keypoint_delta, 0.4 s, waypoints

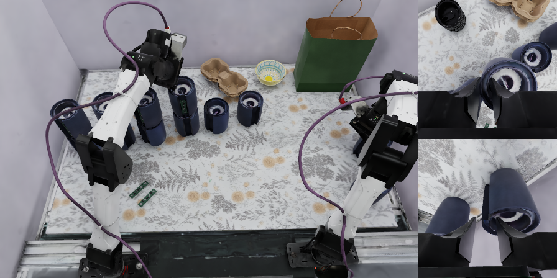R 498 844 512, -5 100 -1, 75 5 67, 35. L -136 724 679, 21 74 64, 93 5 -36, 19. Camera 952, -2 84 54, 100 3 0

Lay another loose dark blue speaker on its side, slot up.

R502503503526501520474498474 L501508502481504500516506487
